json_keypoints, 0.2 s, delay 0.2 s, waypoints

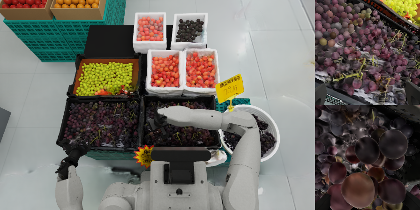R 407 89 183, -7 11 -99, -42 90 13, 66. L 288 534 245, 80 1 -60, 31 -86 40, 89. Camera 63 59 1325, 40 2 -91, 2 -100 -2
{"right": {"points": [415.4, 76.2, 301.9, 425.2, 50.4, 177.5, 389.1, 127.5, 188.3]}, "left": {"points": [192.0, 532.8, 317.1, 305.0, 487.2, 267.1, 271.4, 581.4, 223.9]}}

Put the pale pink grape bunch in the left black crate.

{"right": {"points": [424.3, 196.1, 306.3, 428.3, 166.7, 182.7, 414.1, 249.3, 191.2]}, "left": {"points": [192.5, 532.7, 316.9, 305.7, 487.3, 266.9, 271.7, 581.3, 223.5]}}
